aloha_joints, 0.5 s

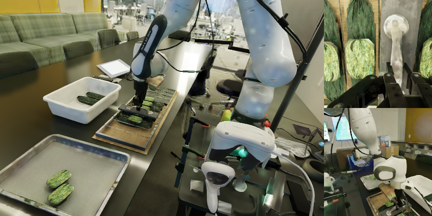R joints 6 30 -10 -131 15 161 -23, 512 -51 77, 0 0 -100, -10 99 0, 19. Camera 123 716 586, 28 -82 -50, -92 -38 12
[0.113, 0.526, -0.175, -2.295, 0.269, 2.804, -0.393, 0.22]

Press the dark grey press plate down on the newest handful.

[0.200, 0.449, -0.206, -2.339, 0.249, 2.766, -0.328, 0.00]
